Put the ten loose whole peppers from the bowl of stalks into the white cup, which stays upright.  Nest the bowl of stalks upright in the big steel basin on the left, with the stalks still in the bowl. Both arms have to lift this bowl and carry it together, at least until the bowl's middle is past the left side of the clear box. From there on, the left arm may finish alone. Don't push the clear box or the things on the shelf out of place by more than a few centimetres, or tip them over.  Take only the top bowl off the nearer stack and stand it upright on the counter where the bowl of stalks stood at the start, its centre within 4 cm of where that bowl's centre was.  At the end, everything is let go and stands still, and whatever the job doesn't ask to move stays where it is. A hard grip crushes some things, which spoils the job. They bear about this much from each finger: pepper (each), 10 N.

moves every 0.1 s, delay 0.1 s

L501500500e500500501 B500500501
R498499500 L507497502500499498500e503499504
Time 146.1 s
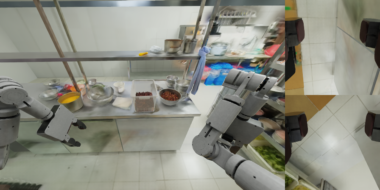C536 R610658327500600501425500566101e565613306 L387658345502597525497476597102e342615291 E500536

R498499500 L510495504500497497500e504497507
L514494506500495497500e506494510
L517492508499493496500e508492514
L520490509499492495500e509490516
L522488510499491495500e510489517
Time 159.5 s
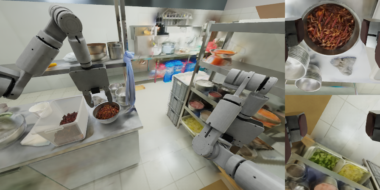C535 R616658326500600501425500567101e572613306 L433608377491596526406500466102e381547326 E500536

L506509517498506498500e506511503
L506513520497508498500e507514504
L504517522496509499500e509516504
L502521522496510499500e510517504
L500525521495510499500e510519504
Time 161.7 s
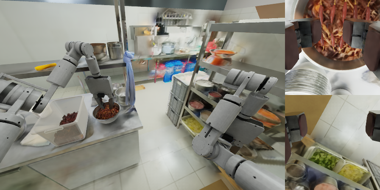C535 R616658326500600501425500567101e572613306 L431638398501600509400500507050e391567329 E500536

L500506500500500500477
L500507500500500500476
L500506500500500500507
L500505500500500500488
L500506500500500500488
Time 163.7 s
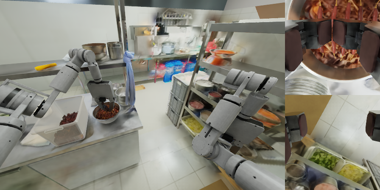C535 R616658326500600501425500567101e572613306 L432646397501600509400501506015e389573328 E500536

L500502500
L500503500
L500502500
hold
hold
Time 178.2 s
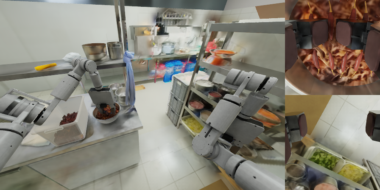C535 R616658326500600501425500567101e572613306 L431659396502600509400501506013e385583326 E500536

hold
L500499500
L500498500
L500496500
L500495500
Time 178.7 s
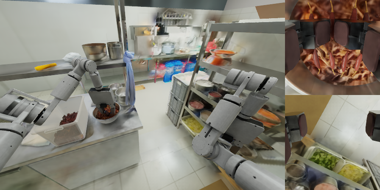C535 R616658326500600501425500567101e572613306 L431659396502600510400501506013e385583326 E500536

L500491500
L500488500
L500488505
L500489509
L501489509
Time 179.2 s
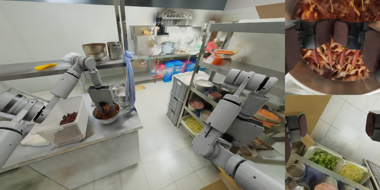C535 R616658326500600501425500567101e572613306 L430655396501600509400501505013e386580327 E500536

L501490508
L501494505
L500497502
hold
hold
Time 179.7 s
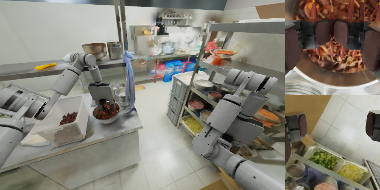C535 R616658326500600501425500567101e572613306 L430652399501600509400501505013e389576328 E500536

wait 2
L500497500500499501500e502497501
L501490501501497501500e500494501
L501479501504494501500e496491500
L500470500506492501500e492488500
L500463499507491501500e491483500
L497459497508489502500e490479500
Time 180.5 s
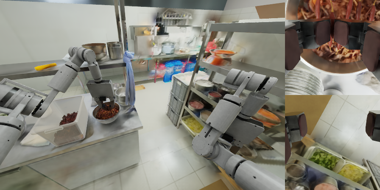C535 R616658326500600501425500567101e572613306 L431642400498599515400499494013e387571328 E500536

L495458494509488502500e489478499
L493459492509488502500e488477498
L491461490509488502500e488477497
L489464488509488502500e489478497
L488469487509489502500e489479496
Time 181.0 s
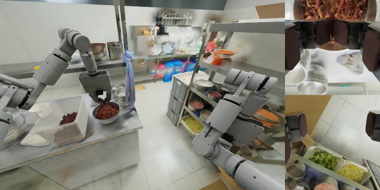C535 R616658326500600501425500567101e572613306 L428621395490595529404499471013e382560327 E500536

L488474488508490502500e491481496
L489479490507492502500e493485497
L491485492505494502500e495489497
L494491495503497501500e497493498
L497497498e498497499
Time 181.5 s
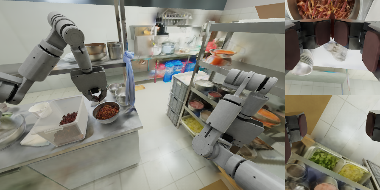C535 R616658326500600501425500567101e572613306 L422610390482591538410500457013e378553326 E500536

hold
hold
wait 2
L497500501e498500499
L487499505500500499500e488503497
L472498510500501497500e475507493
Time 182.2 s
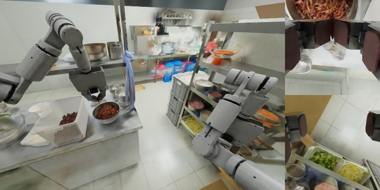C535 R616658326500600501425500567101e572613306 L421610390482591538410500456013e375553325 E500536

L457498513501501496500e461511488
L442498514502501496500e452515482
L429499513502501496500e445518475
L417500510503500496500e440521467
L406501505504499497500e439525459
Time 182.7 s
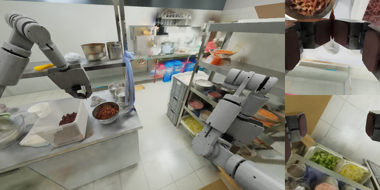C535 R616658326500600501425500567101e572613306 L393608396489590541409507460013e353559315 E500536

L396503498505499499500e440528451
L390504489506498500500e442530443
L387506478506497501500e448530437
L387507468505497503500e455529434
L391507460504496505500e464526433
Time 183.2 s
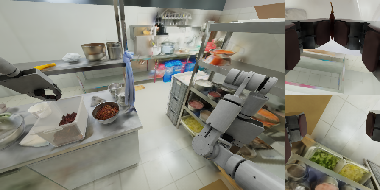C535 R616658326500600501425500567101e572613306 L338610391488586550409511460013e324573288 E500536

L399507454504495506500e472524434
L409507451503496506500e479522437
L422506451502496506500e486518444
L438505456501496505500e491514454
L455504465500497504500e495510467
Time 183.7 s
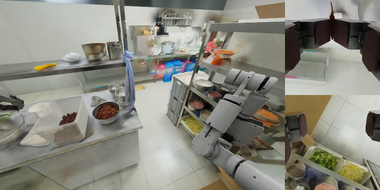C535 R616658326500600501425500566101e572613306 L291613368476581553411503455013e312584258 E500536

L474501479e498506481
L491500492e500503493
L498500499
hold
hold
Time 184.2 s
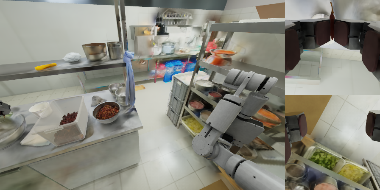C535 R616658326500600501425500567101e572613306 L281613360472580552412500453013e311586250 E500536

hold
L499500505e500500500
L497501518502501501500e501500504
L494502535504501501500e501500508
L490506549505501501500e503500515
L488512561505502501500e504501520
L487522567505502501500e506503523
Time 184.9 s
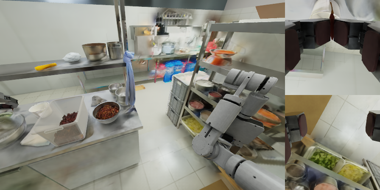C535 R616658326500600501425500567101e572613306 L278613378472576559411502455013e312586254 E500536

L484529569506500501500e508507525
L483540566505500501500e510511525
L483550560504500502500e512514525
L483556552503499503500e513517523
L485560541502498503500e514519520
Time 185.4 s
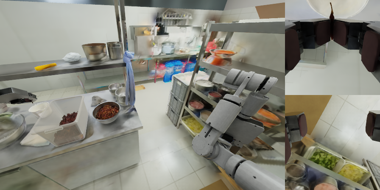C535 R616658326500600501425500567101e572613306 L268631413470568567410504456013e316590266 E500536

L487559530501498503500e514519516
L489554520e512518512
L492542512500499502500e510514509
L496526506e506509504
L500511502e502504501
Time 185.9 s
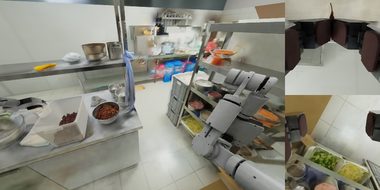C535 R616658326500600501425500567101e572613306 L261655425464565567412500453013e322598273 E500536

L500503500
hold
hold
hold
L499501500500500500523
L499501500500500500523
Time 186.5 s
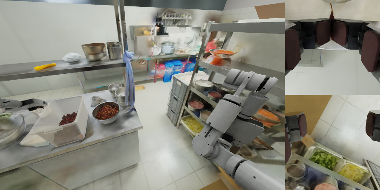C535 R616658326500600501425500567101e572613306 L261657425464565567412500453021e323599273 E500536

L500500500500500500508
L501499500
L501499499
L500499499500500500506
L500499499
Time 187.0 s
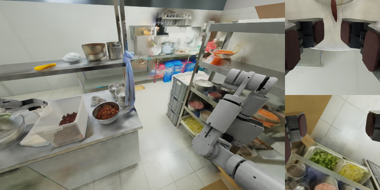C535 R616658326500600501425500567101e572613306 L261657426464565567412499453031e323599273 E500536

L501499499500500500507
L501498497500500500482
L501497496500500500482
L500498497500500500505
hold
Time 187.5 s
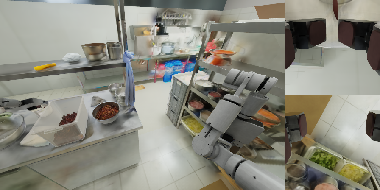C535 R616658326500600501425500567101e572613306 L262655425465565568411500454013e322599272 E500536

hold
hold
hold
hold
hold
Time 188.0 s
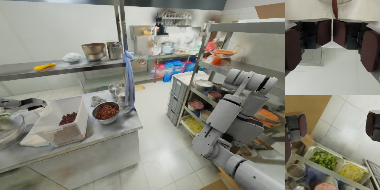C535 R616658326500600501425500567101e572613306 L262655425464565568411500454013e322599272 E500536

hold
hold
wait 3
L501495498e499498499
L502480492500501499500e495493495
L505460483499502498500e490487489
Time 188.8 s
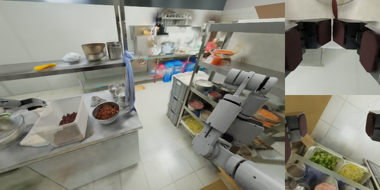C535 R616658326500600501425500567101e572613306 L263655423465565567411500454014e321598271 E500536

L507444472499503498500e486482484
L510436461499503497500e484480477
L512436447498504497500e484481472
L515439437497505498500e486484469
L517450428496504499500e488488467
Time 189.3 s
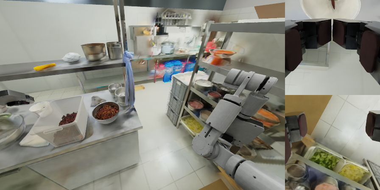C535 R616658326500600501425500567101e572613306 L269627402473570566409503459014e314590261 E500536

L519461426495504500500e491493467
L518473428495504500500e494497470
L516482437496503499500e497501474
L512490450497502500500e499503480
L507496470498501500500e499502488
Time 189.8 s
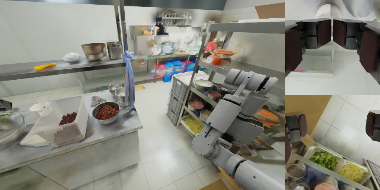C535 R616658326500600501425500566101e572613306 L279612367478576561406501466014e311587246 E500536

L502499489e500501496
hold
hold
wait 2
L504500503e500499503
L516499512499501498500e500497513
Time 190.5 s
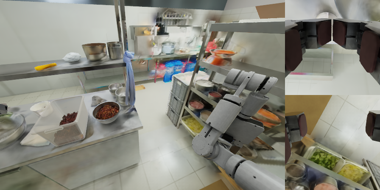C535 R616658326500600501425500567101e572613306 L280612361479577560406500466014e311587244 E500536

L531498525499502496500e501493526
L548496537499502495500e503490536
L562497543498502494500e507486547
L577498546496502493500e512483556
L588497546495502493500e518480563
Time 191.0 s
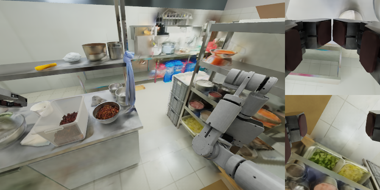C535 R616658326500600501425500567101e572613306 L304610378488581558405508469014e313582261 E500536

L597494544495502494500e525477566
L604495538494502495500e533475567
L607496530493501497500e541473567
L608497521493500499500e548472564
L607498512494500500500e554472558
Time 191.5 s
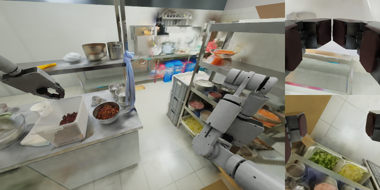C535 R616658326500600501425500567101e572613306 L356609396496587549407514467014e329570295 E500536

L602499504494499501500e559473552
L595500496495498503500e563474546
L587501490496498505500e564476538
L577502487497497505500e562479530
L566502485498497505500e557483523
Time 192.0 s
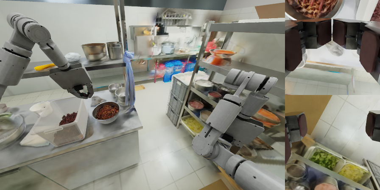C535 R616658326500600501425500567101e572613306 L405609396491591540408508461014e359557319 E500536

L554502484499498505500e551486516
L542502485500498505500e541490511
L530502489500498504500e531493507
L518502494e518496504
L507501497e506499501
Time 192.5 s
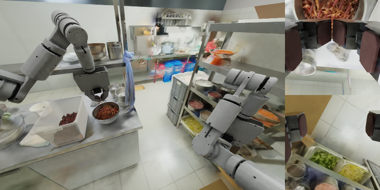C535 R616658326500600501425500567101e572613306 L428610389482591538410500457014e381551326 E500536

hold
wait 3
L501502502500501500500e500502500
L505508505498503499500e502507501
L509515509495507499500e505513503
L511523512492509498500e508519504
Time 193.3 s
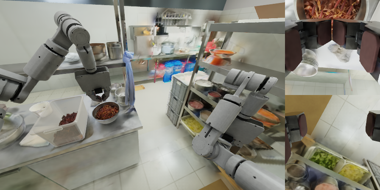C535 R616658326500600501425500567101e572613306 L429612390483592537408499460014e383553327 E500536

L512531514491511497500e510523504
L511538514490512497500e510527503
L509544513489513498500e512528503
L507548510489513498500e512528502
L504550506490513497500e511529501
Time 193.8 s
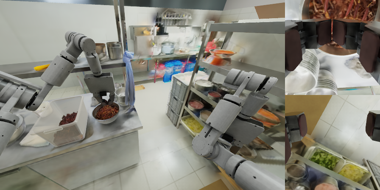C535 R616658326500600501425500567101e572613306 L434630397494597523402498482014e388564329 E500536

L501548502491512497500e509527500
L500543499492509498500e509521499
L500534498493507499500e508515499
L500521498496504499500e506509500
L500509498e501504500
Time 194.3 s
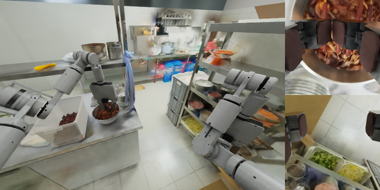C535 R616658326500600501425500567101e572613306 L434650398500600509400500500014e392575328 E500536

L500502499
hold
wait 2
L503505497500500500514
L506509494500500500514
L505508495
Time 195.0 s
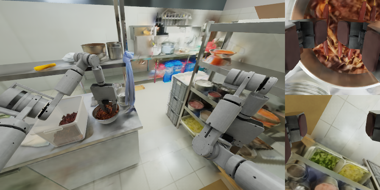C535 R616658326500600501425500567101e572613306 L435652398500600509400500501024e392577328 E500536

L503508497
L502510498
L499509498
L497507499
L498505500
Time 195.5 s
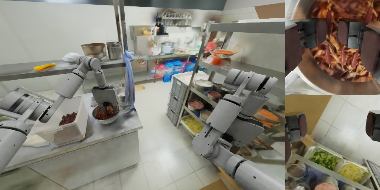C535 R616658326500600501425500567101e572613306 L436657396500600509400500501026e391581328 E500536

L499503500
L497501500
L494500500
L491500500
L491501500
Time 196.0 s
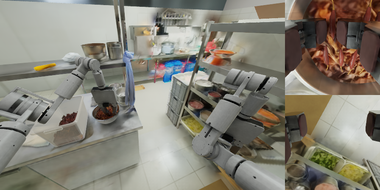C535 R616658326500600501425500567101e572613306 L435657396501600509400501501026e390582327 E500536

L491501500
L492501500
L495502500500500501494
L497504500
L499505500500500500496
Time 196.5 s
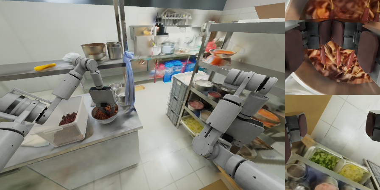C535 R616658326500600501425500567101e572613306 L432658396501600509400501501018e387582327 E500536

L500505500500500500494
L500504499
L500503500500500500505
hold
L500501500500500500508
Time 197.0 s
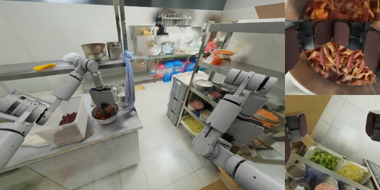C535 R616658326500600501425500567101e572613306 L432659396500600510400500501011e387583327 E500536

L500499499
L499497499
L499496500
L500495500
L500492500
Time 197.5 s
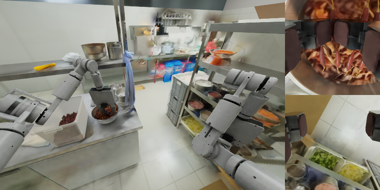C535 R616658326500600501425500567101e572613306 L432659396500600510400500501013e387583327 E500536

L500489500
L500488504
L500488508
L500488508
L501490506
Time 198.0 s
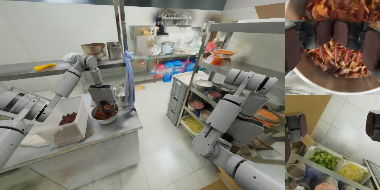C535 R616658326500600501425500567101e572613306 L431654397500600509400500501013e389579328 E500536

L501495503
hold
hold
hold
L500497501e500498500
L500486502502497500500e497493501
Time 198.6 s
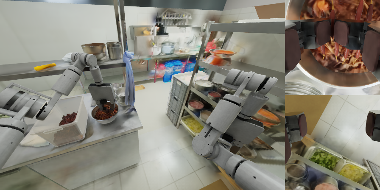C535 R616658326500600501425500567101e572613306 L431652399500600509400500501013e390576328 E500536

L500472502505493501500e493487501
L500461500507491501500e490482500
L498454498509489502500e487478500
L495451494510487503500e486475499
L492452491511487503500e485474498
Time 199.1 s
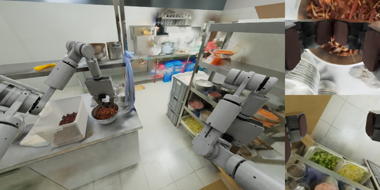C535 R616658326500600501425500567101e572613306 L431634399495598520401499484013e386568328 E500536

L490456488511487502500e484474497
L487460485510488502500e485475496
L485467485509489503500e488476495
L486474487508490503500e490480496
L488481489506493502500e492485496
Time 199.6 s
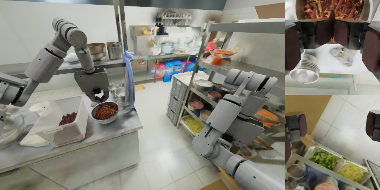C535 R616658326500600501425500567101e572613306 L425614391485593535408500461013e379555327 E500536

L493489493504496501500e494491497
L497496498e498497499
hold
hold
hold
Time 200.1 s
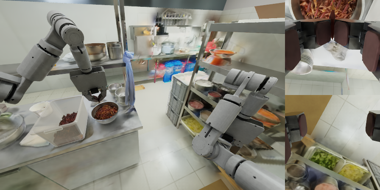C535 R616658326500600501425500567101e572613306 L423610389482591538410500456013e377552325 E500536

hold
L497500501e497501499
L489499504500501499500e489503497
L477499508500502497500e476506494
L465499512500502496500e465510490
L454499514501503496500e457513485
L443499514502503495500e450516479
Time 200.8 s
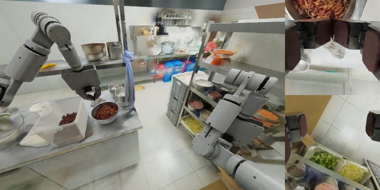C535 R616658326500600501425500567101e572613306 L411609393486591539409503459013e366555322 E500536

L431500512502503495500e445520472
L421500509503503496500e443522465
L413501505505502497500e442525458
L405502499506501498500e443527450
L399503490506501499500e447528444
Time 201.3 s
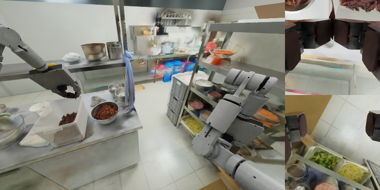C535 R616658326500600501425500567101e572613306 L372609398495589545406511467013e338565304 E500536

L396503482506500501500e453528439
L395504474507499502500e459527435
L398504466507499504500e466527433
L402504459506498505500e474524434
L410504456505497506500e481520438
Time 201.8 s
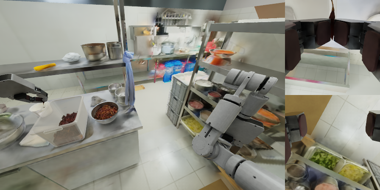C535 R616658326500600501425500567101e572613306 L319610386492583556405511470013e316579273 E500536

L420504454503497507500e487517443
L433503455502497507500e492514450
L446501462502497505500e496512459
L461500471502498504500e499509469
L478502482e499505480
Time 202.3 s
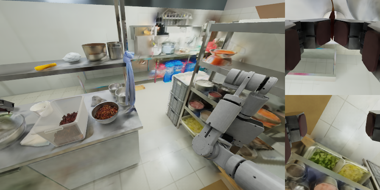C535 R616658326500600501425500567101e572613306 L284611365480578560406501467013e311587248 E500536

L492503492e500502492
L498501498
hold
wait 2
L499501505e500500500
L495501518502499500500e500500505
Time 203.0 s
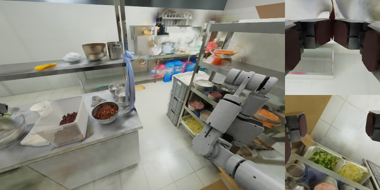C535 R616658326500600501425500567101e572613306 L280611362479577560406500467013e311587244 E500536

L491504536504498501500e501500510
L486507551505497501500e502500517
L483513562506497501500e503500524
L481521568506497501500e506504527
L482534569505496501500e508507529
